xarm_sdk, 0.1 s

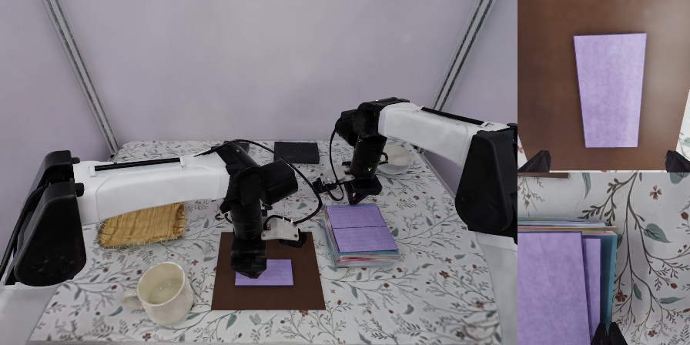R 408 -238 79, -1 0 -100, 100 8 -1, 0. L 248 10 68, 0 -8 -100, -100 -1 0, 84. Camera -81 -20 578, 77 4 -64, 4 -100 -1
right.set_servo_cartesian([407.8, -237.6, 79.3, -179.5, -0.3, 94.7])
right.set_gripper_position(0)
left.set_servo_cartesian([248.0, 9.6, 68.2, -179.8, -4.6, -89.5])
left.set_gripper_position(812)

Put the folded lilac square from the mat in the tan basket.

right.set_servo_cartesian([407.9, -237.6, 79.3, -179.4, -0.3, 94.6])
left.set_servo_cartesian([245.0, 5.1, 71.7, -179.9, -2.2, -88.5])
left.set_gripper_position(820)
